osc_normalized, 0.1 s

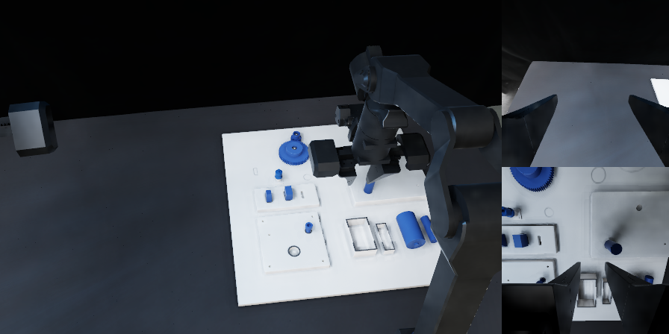R 346 -276 80, 9 0 -100, -5 -100 0, 30. L 352 254 274, 76 1 -65, 2 -100 0, 86. Camera -117 -21 701, 64 -9 -76, -15 -99 -1

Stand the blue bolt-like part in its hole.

[0.023, -0.049, 0.001, -0.003, -0.005, -0.035, 0.30, 0.000, 0.000, 0.000, 0.000, 0.000, 0.000, -1.00]
